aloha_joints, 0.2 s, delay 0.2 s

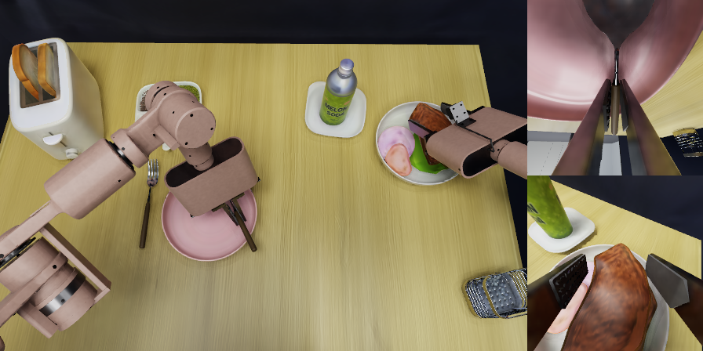R joints -55 55 63 -86 49 55 -12, 667 -312 86, 69 32 -64, 48 -87 9, 71. L joints -143 -103 143 -48 -56 93 -77, 457 88 31, -29 -25 -93, 50 -86 7, 9. Camera 261 -3 802, 35 5 -94, 4 -100 -4
[-2.488, -1.791, 2.489, -0.840, -0.971, 1.625, -1.338, 0.12, -0.967, 0.966, 1.108, -1.502, 0.848, 0.958, -0.211, 0.87]

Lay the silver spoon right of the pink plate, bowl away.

[-2.545, -1.795, 2.470, -0.853, -1.000, 1.681, -1.363, 0.00, -0.978, 0.966, 1.110, -1.508, 0.839, 0.947, -0.204, 0.77]
